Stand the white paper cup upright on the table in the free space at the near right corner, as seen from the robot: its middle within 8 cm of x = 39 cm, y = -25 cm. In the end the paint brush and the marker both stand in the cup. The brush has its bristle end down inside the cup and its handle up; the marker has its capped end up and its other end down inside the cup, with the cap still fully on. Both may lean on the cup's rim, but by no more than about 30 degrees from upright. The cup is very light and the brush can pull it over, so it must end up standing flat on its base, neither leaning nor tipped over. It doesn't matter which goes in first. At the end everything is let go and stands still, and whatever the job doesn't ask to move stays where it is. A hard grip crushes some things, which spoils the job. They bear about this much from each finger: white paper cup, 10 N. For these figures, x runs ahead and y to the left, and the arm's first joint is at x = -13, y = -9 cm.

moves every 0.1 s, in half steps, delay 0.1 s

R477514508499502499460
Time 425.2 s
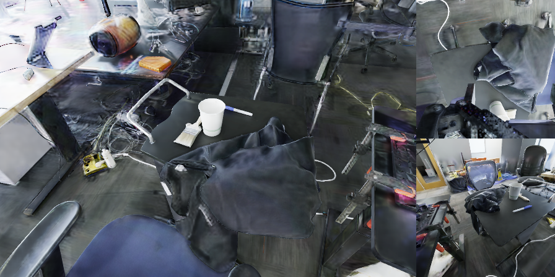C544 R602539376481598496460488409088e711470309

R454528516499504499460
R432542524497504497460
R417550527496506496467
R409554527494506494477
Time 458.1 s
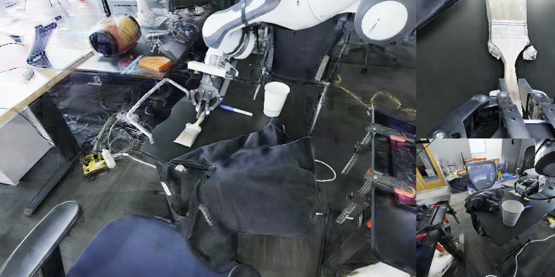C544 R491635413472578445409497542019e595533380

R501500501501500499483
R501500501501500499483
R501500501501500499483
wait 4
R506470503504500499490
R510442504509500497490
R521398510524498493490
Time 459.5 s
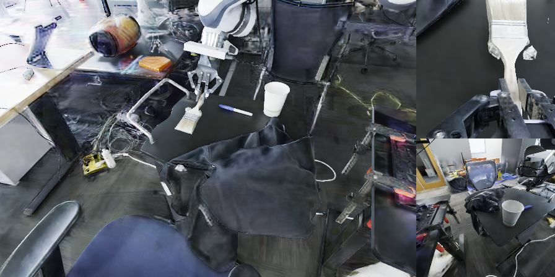C544 R492616419477589460407493537018e594512374

R607356505550492483490
R620368507548492484490
R627378505548492484490
R631390504548492487490
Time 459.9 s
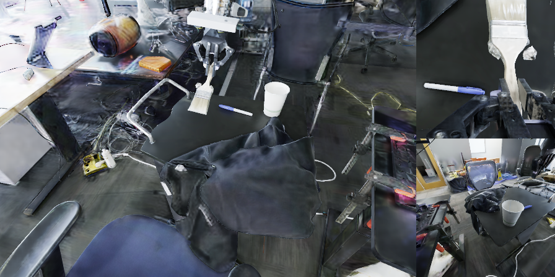C544 R503593424488598486405492530018e598487361

R634396501548492487490
R636410497547490488490
R639418494547490488490
R629438490543490490490
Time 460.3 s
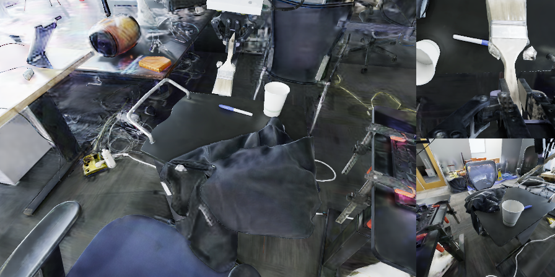C544 R520576429497599515403494524018e609470349

R618454484537490492490
R598470481528490495490
R594480479528488495490
R594484482531488495490
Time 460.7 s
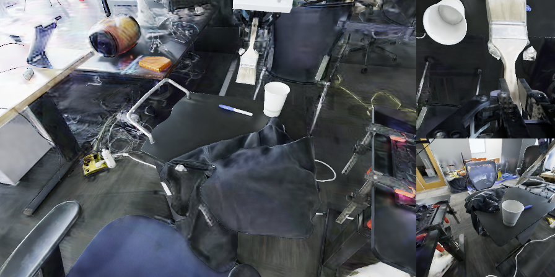C544 R537567432504593537402496519018e622460342

R581490480527488496490
R573500475523488498490
R561508474518488499490
R554510476516490499490
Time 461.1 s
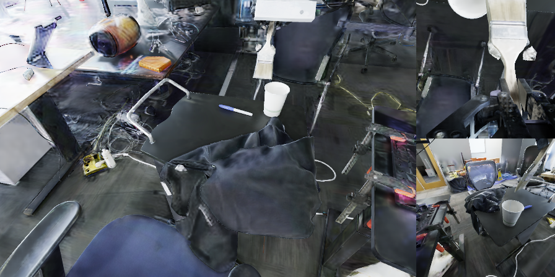C544 R550565433507583555401499515018e633454342

R544510477513490499490
R533508479508492500490
R527508479507492499490
R523508481504494499490
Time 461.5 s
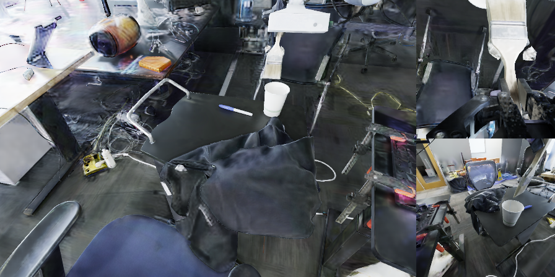C544 R556566433506578562401499512018e639453343

R522508482506494497490
R523508483506496497490
R523506483506496497490
R523506483506496497490
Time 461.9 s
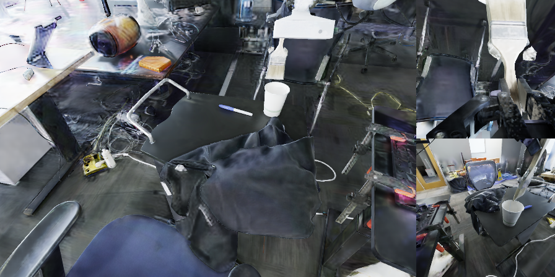C544 R559567433506575566401499511018e640452343

R517504483
R512504483
R506502483
R503500486
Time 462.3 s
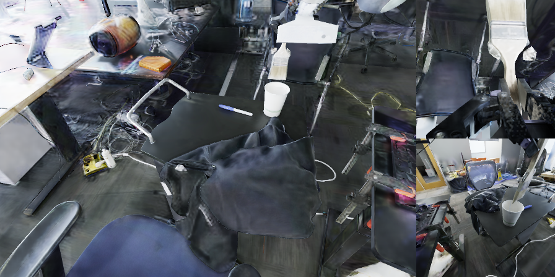C544 R561568432507573568401499510018e642452344

R503500486
R503500486
R503500489
R503500492
R503500497
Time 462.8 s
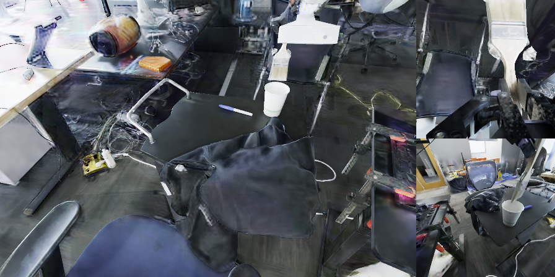C544 R561568431506573568400499510018e643452344

hold
hold
hold
hold
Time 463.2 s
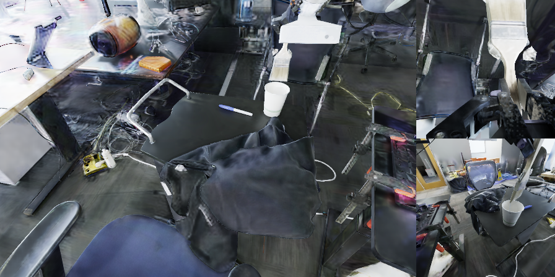C544 R561568430506574567400499510018e644452344

hold
hold
R499524501
R500550503499500501490
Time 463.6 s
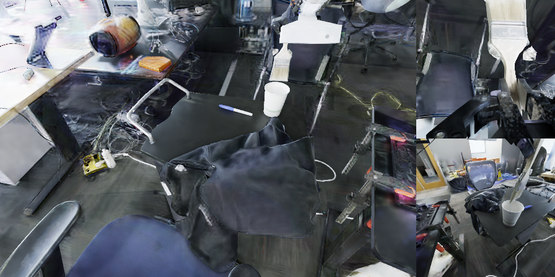C544 R562568430506574567400500509018e643452344

R499576504
R497596508
R496600513
R495596515
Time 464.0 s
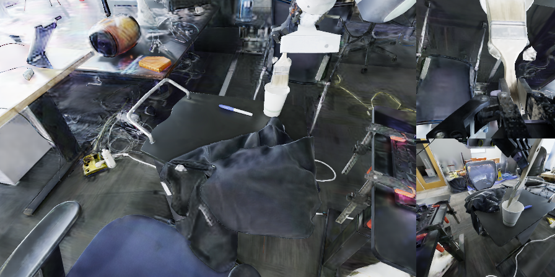C544 R562576429505575566400500507018e638453343

R494584517
R493572518
R488558517
R487546515
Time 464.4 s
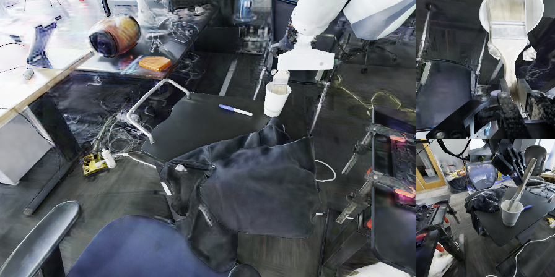C544 R563586430506575566400501508018e627457340

R486540514501502504490
R487538512
R488536511
R491536511
